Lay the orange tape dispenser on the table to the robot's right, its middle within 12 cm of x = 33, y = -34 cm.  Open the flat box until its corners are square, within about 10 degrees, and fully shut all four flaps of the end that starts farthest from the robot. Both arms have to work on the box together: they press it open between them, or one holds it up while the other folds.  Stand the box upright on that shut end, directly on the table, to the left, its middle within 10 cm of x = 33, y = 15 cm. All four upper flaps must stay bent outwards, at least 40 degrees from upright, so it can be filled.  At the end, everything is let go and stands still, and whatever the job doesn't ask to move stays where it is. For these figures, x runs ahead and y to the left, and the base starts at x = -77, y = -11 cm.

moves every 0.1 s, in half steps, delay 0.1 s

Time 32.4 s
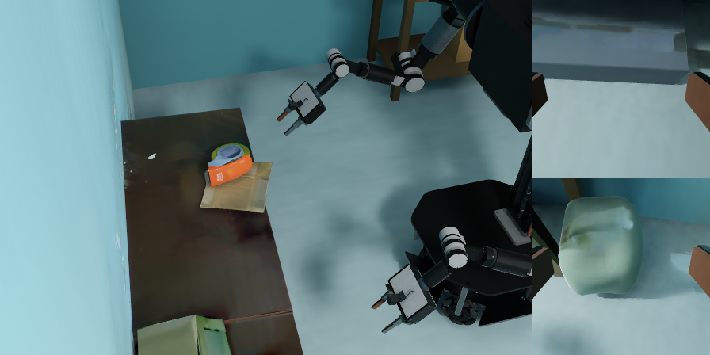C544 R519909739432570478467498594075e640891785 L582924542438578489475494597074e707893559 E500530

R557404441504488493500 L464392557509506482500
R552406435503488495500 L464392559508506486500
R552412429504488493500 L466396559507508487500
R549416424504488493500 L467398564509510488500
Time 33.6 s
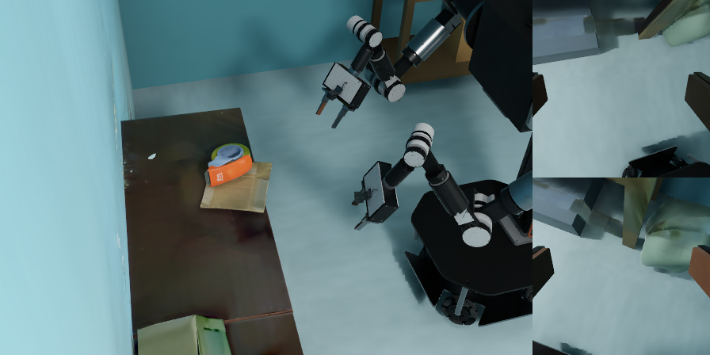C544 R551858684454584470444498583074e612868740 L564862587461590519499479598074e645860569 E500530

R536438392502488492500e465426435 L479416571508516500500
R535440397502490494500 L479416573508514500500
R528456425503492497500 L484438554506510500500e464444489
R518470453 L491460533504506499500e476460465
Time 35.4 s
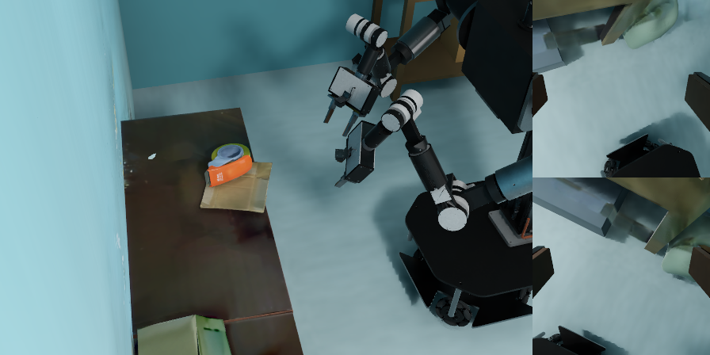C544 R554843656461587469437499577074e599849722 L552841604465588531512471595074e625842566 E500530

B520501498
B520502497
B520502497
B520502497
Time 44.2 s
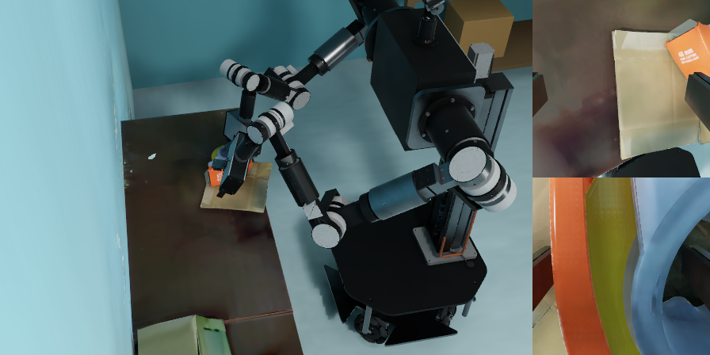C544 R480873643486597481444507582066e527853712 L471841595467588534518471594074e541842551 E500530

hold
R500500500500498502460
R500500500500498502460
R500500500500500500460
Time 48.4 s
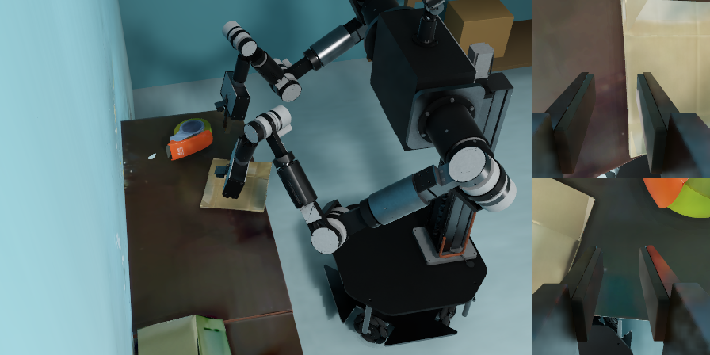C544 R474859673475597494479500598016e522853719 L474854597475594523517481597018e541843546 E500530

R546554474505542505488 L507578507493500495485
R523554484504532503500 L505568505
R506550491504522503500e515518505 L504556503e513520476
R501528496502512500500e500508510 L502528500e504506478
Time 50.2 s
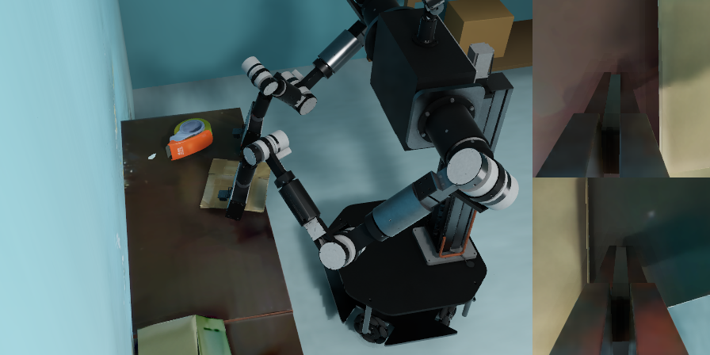C544 R482879665472596507512497599000e533863716 L476878599478596519516485597000e547851539 E500530

Re483496513
Le496494489
Le496494489
hold
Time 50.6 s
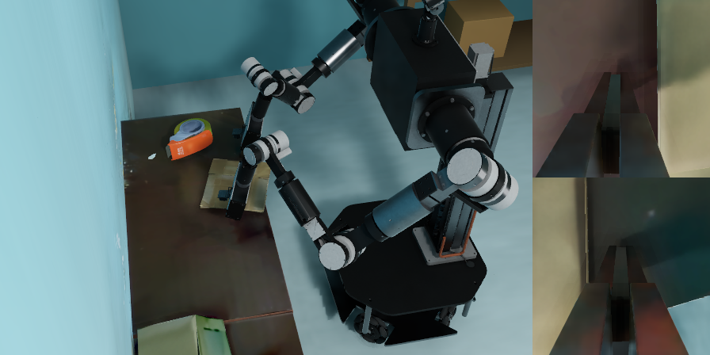C544 R482879665472596507512497599000e532862718 L476878599478596519516485598000e546850539 E500530

hold
hold
hold
R500502500
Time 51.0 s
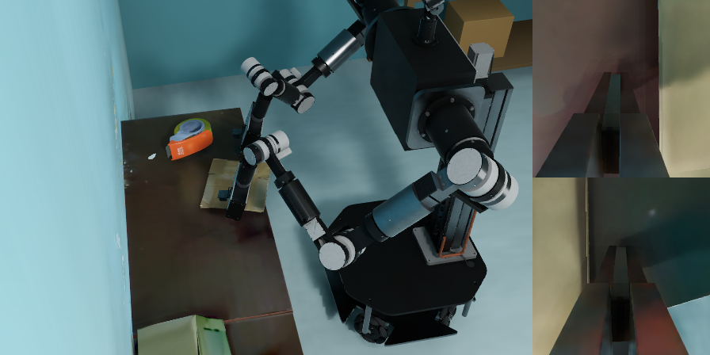C544 R483879665472596507512497599000e532862718 L476878599478596519516485598000e546850539 E500530

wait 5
L501500504
L502500511
L502502521
R500498500 L503502527
Re486494510 L503502527
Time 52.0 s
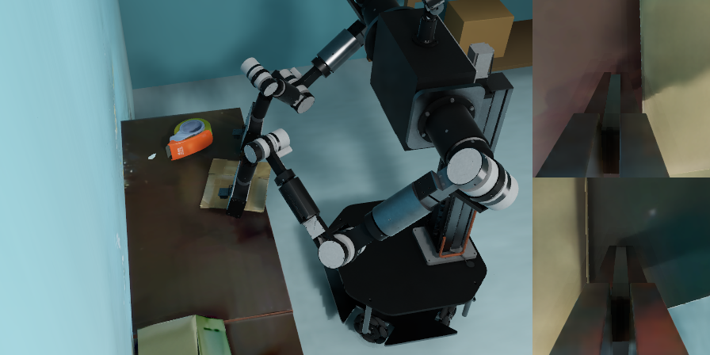C544 R483879665472596507512497599000e531862718 L476878602478596518516485598000e546850540 E500530

R500496500e484494511 L503502527e493490505
R498496502 L504498523e492486500
L501494514
L499484514
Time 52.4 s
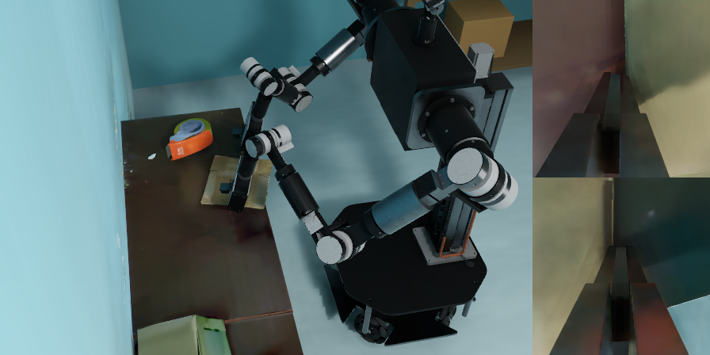C544 R482879666472596507512496599000e530862719 L477878607478596518516485598000e544848542 E500530

L497474514
L499468516500500500500
L501466516498500500500
R499498494e484492509 L501468514498498500500e483468505
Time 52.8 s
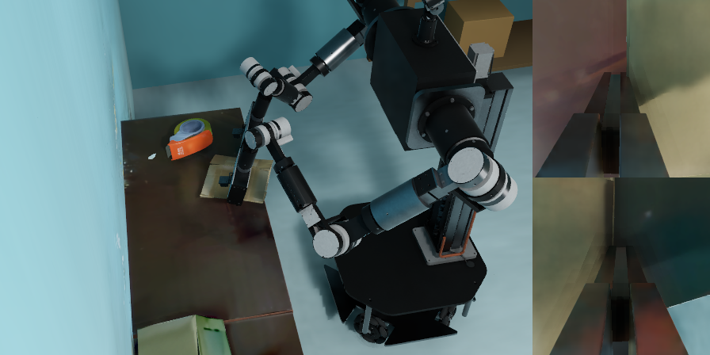C544 R482879666472596507512496599000e529862719 L476873609478596517515486598000e542845545 E500530

R498496489e482490507 L502470513496498501500e483470503
R491496484494496501500 L499474504496496501500
R490498478487494502500 L498478500496494499500
R488498475481494503500 L498480498496494499500
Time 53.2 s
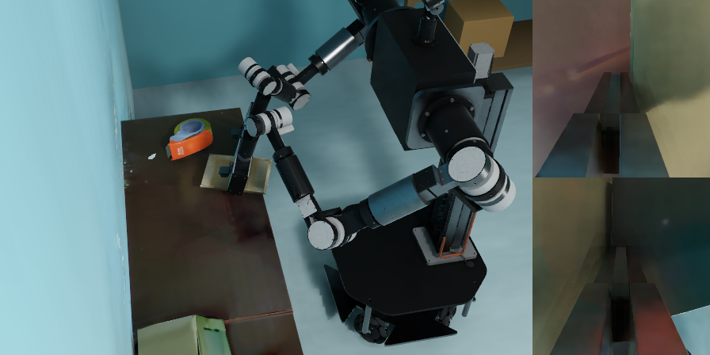C544 R481878663472596503511500599000e528861720 L476867611477596514513489599000e539839547 E500530

R487498473477494502500 L498480498498494502500
R490500478476496500500 L498484502498494502500
R491500480474496499500 L499488508498494500500
R494500487475496502500e504522535 L499492516e491480504
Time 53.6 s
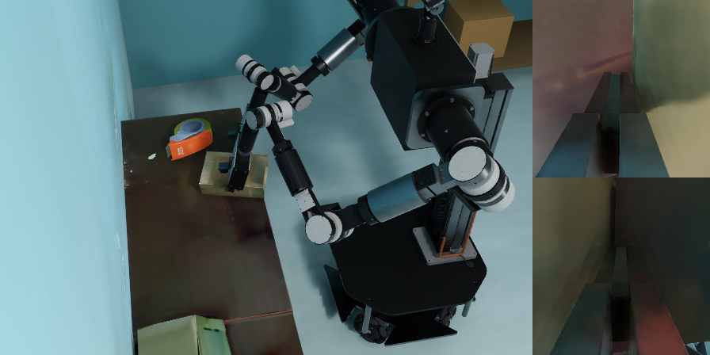C544 R478878658470594484507518598000e531865723 L476863611477597510508491599000e537837549 E500530

R498500491475498502500e503524539 L500494522e491482504
R498500498484498499500 L499494516
R502500500492500499500 L501496514
L501498508
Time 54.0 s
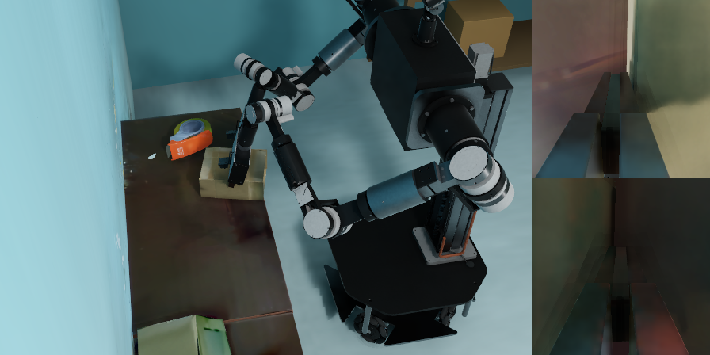C544 R477878656470591471505532595000e532869729 L476862614477597510507491599000e536834550 E500530

hold
hold
hold
hold
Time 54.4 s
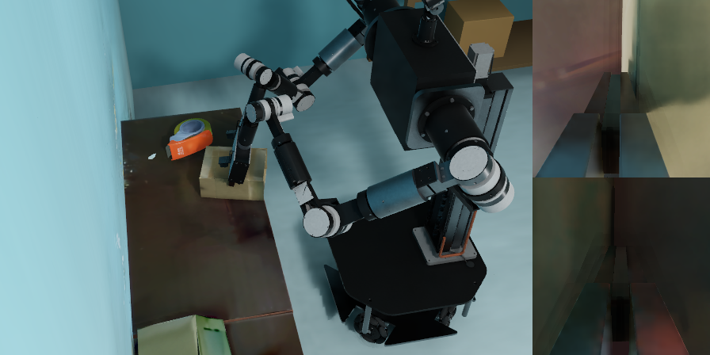C544 R477878656470590469505534594000e533869729 L476862615477597510507491599000e536834551 E500530

hold
R501484504496498499500 L504498491500498510500
R502468511492496497500 L505496483501498518500
R498444520483490495500 L517500475500500533514
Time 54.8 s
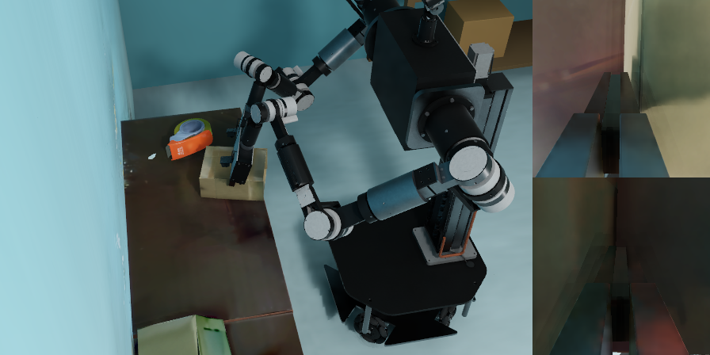C544 R477875656471590467504536593000e532869730 L476861614471595510507492599000e538837548 E500530

R498426524475486491500 L526500468500498547505
R490428521470484488500 L541510477501498549500e566602463
R485432516464480487500 L553514489501500549500e581616480
R485436516462480487500 L557518498501500549507
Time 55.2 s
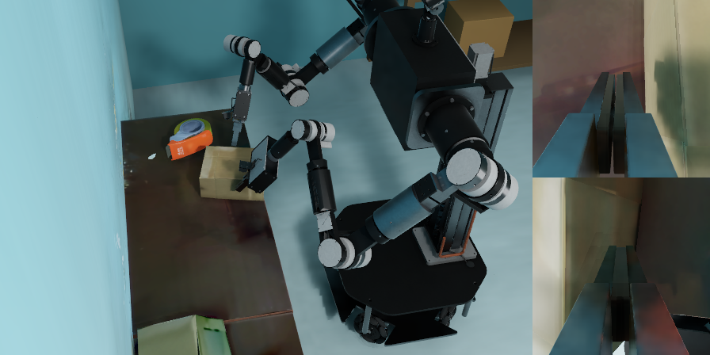C544 R476861661483582446497554584000e528867733 L483861609439579510508494599001e551855541 E500530

R483436515462482487500 L558518496501498551507
R485436516464480487500 L562520497501498549505e738670589
R485434514464480487500 L564524497504498545500e751628563
R485438514466482488500 L559526499502498543500
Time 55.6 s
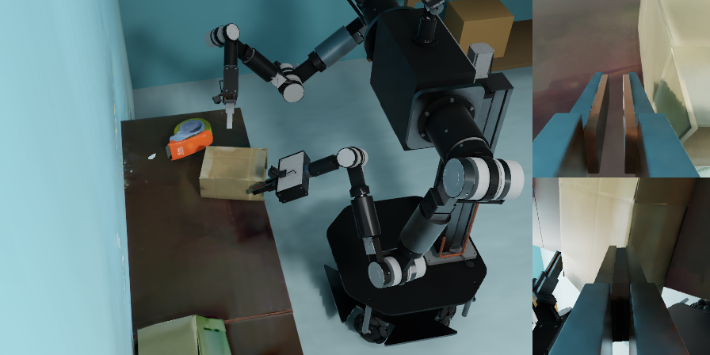C544 R473846664501564423492577564000e524864735 L494862609412547510509497600008e588886549 E500530

R485442514468482488500 L555526498500498543500
R490456510475486491500 L541524508499498538513e640522479
R493468507483492493500 L530526516498498532513e609508496
R495484503491496496500 L516524523500498524517
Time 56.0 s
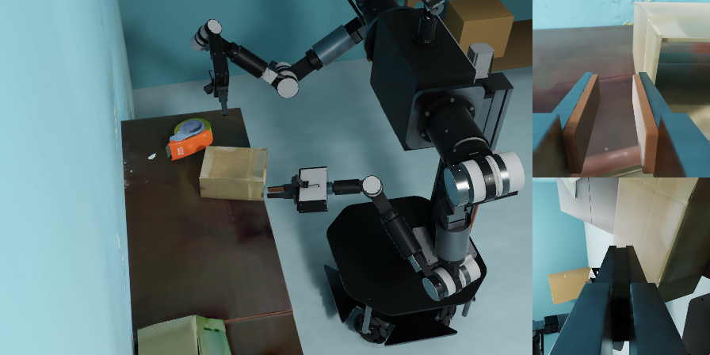C544 R471835666516545412492589544000e520860735 L504866610401515509509499600019e623896548 E500530

R500496502 L505524529501498518514
L499514524499500514509e541498532
L499508516498500510505e549498544
L501508504
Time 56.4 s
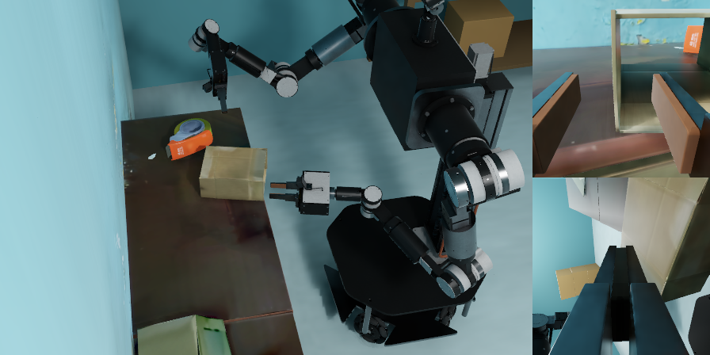C544 R470834666517543411492590542000e519859735 L505869615400500509509500600039e633896551 E500530

hold
hold
hold
L487500502
L475500501
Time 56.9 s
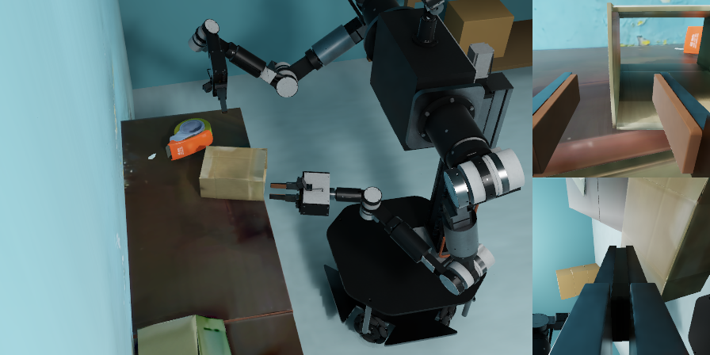C544 R470834666517543411492590542000e519859735 L504870616400500508508500600039e635896553 E500530

L455498502500500500495e487498536
L436500502500500500495e475496544
L433500502500500498495
L432496504
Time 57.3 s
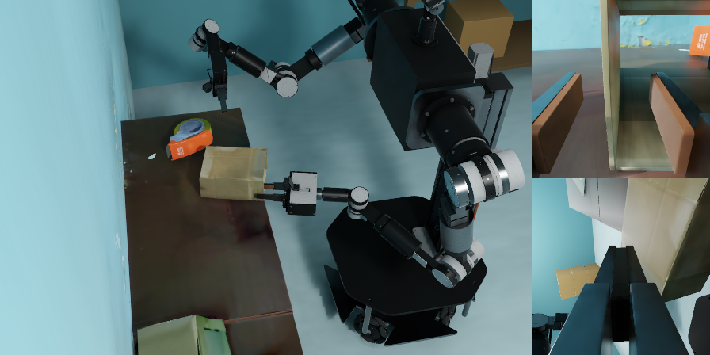C544 R470834666517543411492590542000e519859735 L493870617400500508508500600034e630895559 E500530

L449496501
L467498500
L484498501
L496498501
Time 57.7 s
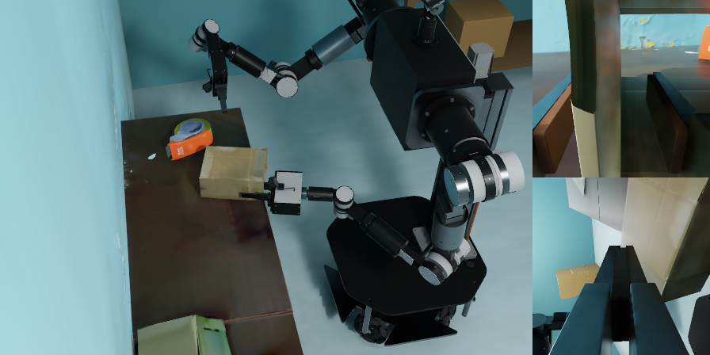C544 R470834666517543411492590542000e519859735 L484870617400500509509500600032e622895561 E500530

hold
hold
hold
L500500500500500500468
L500500500500500500468
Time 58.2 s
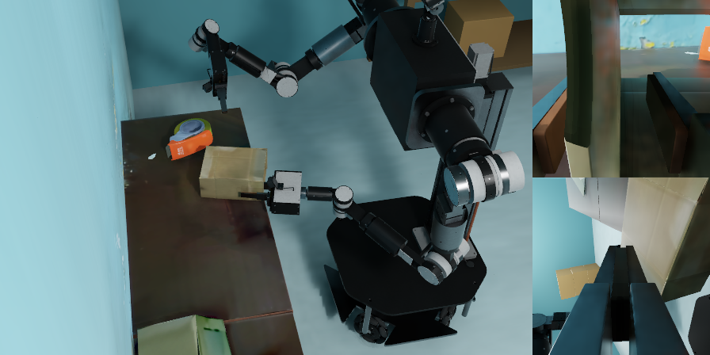C544 R470834667517543411492590542000e519859735 L484870617400500509509500600020e621895561 E500530

L500500500500500500491
hold
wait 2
L497486495502500498498
L493472493504502499498
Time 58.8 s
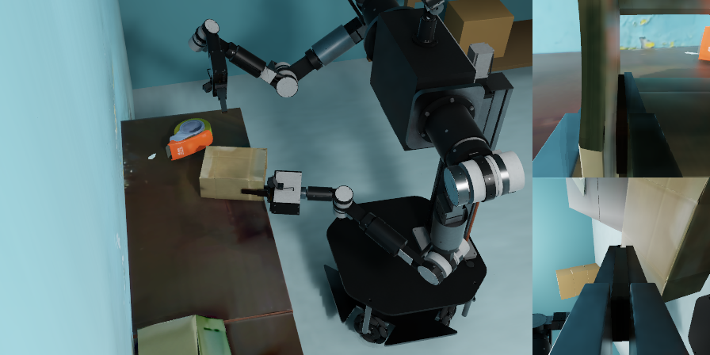C544 R470834667517543411492590542000e519859735 L484870617400500509509500600002e621895561 E500530

R498496498 L488454488507506493498
R496492497498500500500 L483440481510510490498
R489480492490500498500 L486444479521516484498e441496456
R484468487486500497500 L488456477529522475498
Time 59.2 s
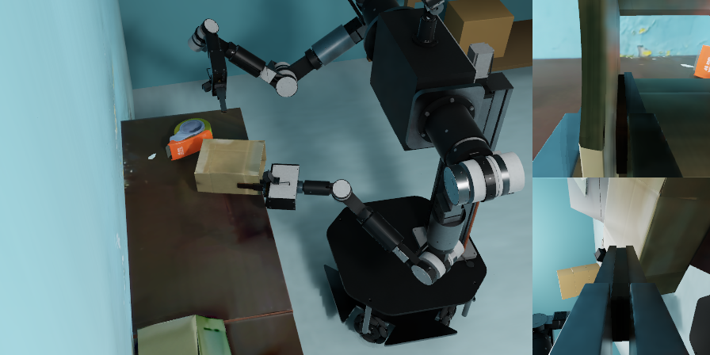C544 R470833666517542411492591541000e519859735 L481861614401505513513493599002e617894560 E500530

R482462486486500497500 L490460480529526475498
R481458484484500497500 L492462480529526473498
R481458484482500497500 L492464476529526473498
R481458484484498497500 L490462476531526475498
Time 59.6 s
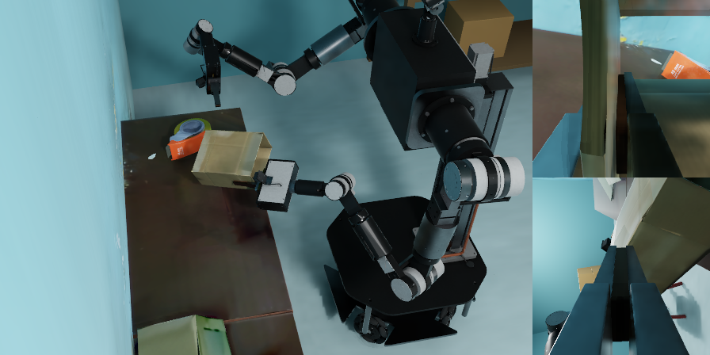C544 R465824663518529406495596529000e517855732 L479852609410522538527462588002e596887538 E500530

R481460484484498497500 L489464473527524473498e365330243
R481458484482500497500 L488468465523524474498
R481458484484500497500 L489466470527524473498
R481458484484500497500 L489468472530524471498
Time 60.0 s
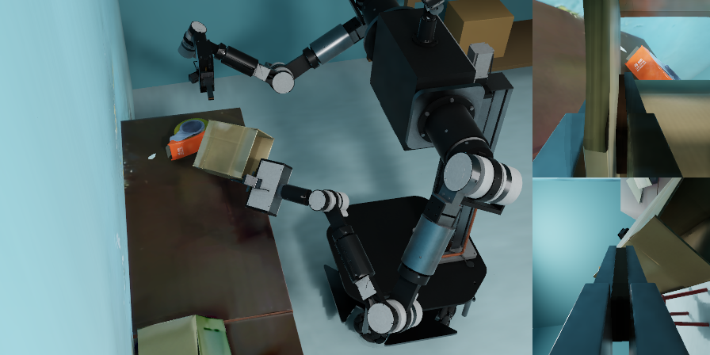C544 R461816660519518403497598518000e516852730 L478846605424528558533439572002e575863498 E500530

R483462483484500497500 L489468472530524471498e488404421
R485466481486500497500e492488499 L489468470530524471498e487394428
R490472478490500498500e494492501 L489466473532524471498
R495480475494500497500 L489470473529524473498
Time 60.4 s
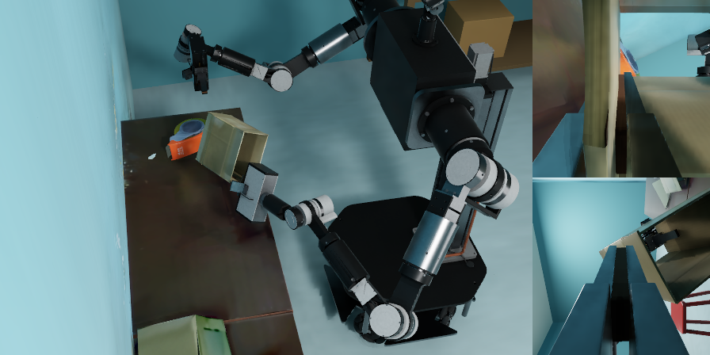C544 R457807656519505402499600505000e514848728 L476838600447526581527414545002e571840479 E500530

R500486469496500499500 L489464473532524469498
R504492466496498499500 L490454478541528465499e490568551
R507496465 L495450483543530467499e482572566
R507498465 L490462486536524472499
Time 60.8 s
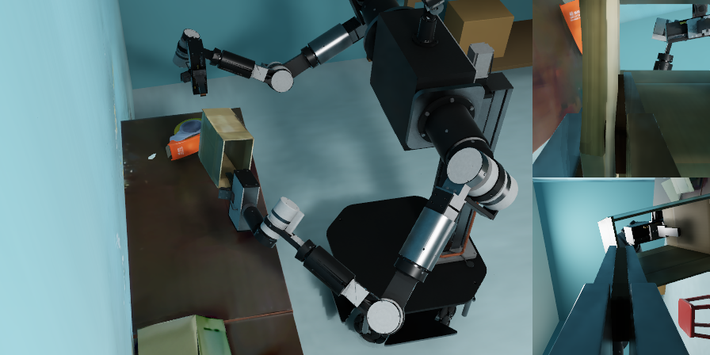C544 R457805649519502402500600502000e514847725 L475832595469516594511403520002e567837481 E500530

R505498472e502504500 L492478490524516480498
R505498483e499504508 L493484495514510488498
R501502492 L498492498507504495498
hold
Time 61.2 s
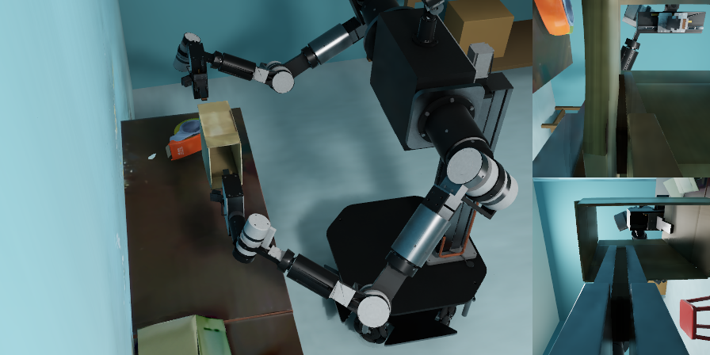C544 R458804644520502402500600502000e515847724 L474828593482503598499400503002e563842489 E500530

hold
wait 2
R506482489
R510466478
R520436459
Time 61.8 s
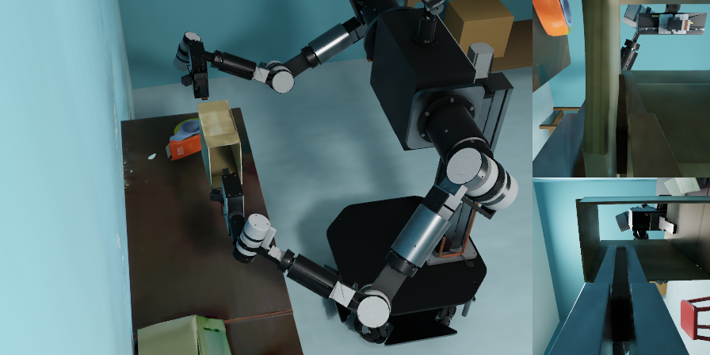C544 R459802642519502402500600502000e515845723 L474828593481503598499400503002e563843489 E500530

R529410442
R527432432
R524460427e498476479
R516504444e503502494
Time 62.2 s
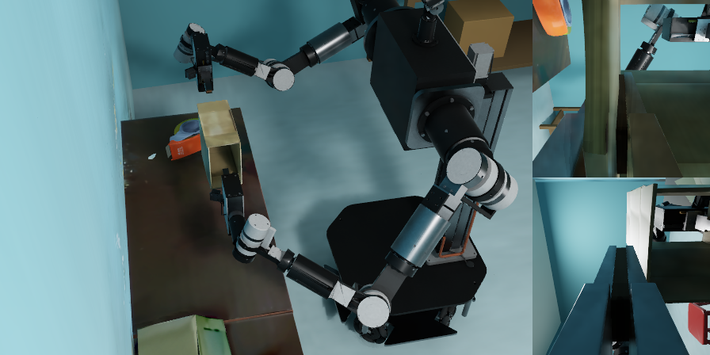C544 R464787629519501402500600501000e515839716 L474828593481503598499400503002e563843489 E500530

R509544463
R505560474
R503566482
R507546475
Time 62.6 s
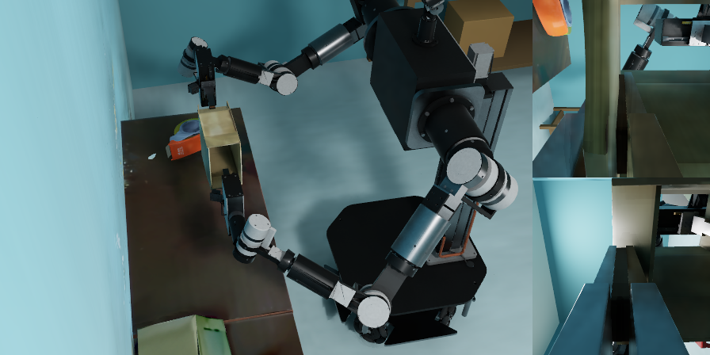C544 R465796621519502402500600502000e517842715 L474828593481503598499400503002e563843489 E500530

R508524467e503510505
R505510474e496504509
R503506486
R499514506
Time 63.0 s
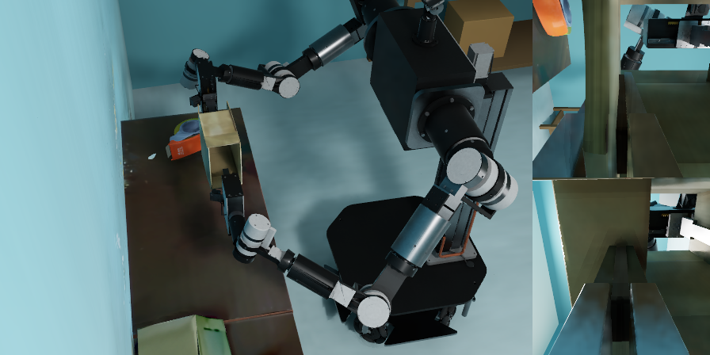C544 R466801616520502402500600502000e518845716 L474828593481503598499400503002e563843489 E500530

R496526524
R489550547
R486572565e507550552
R487590557e513552551
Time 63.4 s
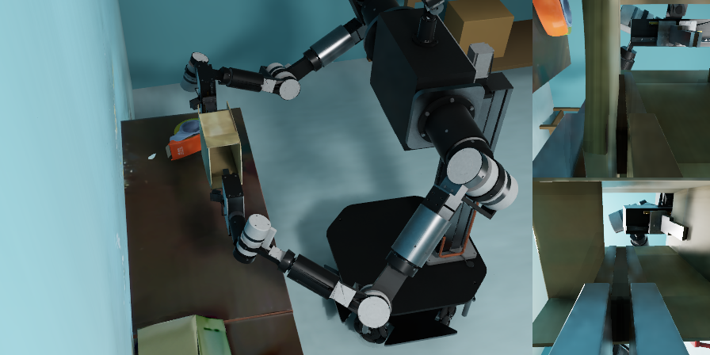C544 R465809623520501402500600501000e520850719 L474828593481503598499400503002e564843489 E500530

R490602543
R495600517
R499596496
R506554467
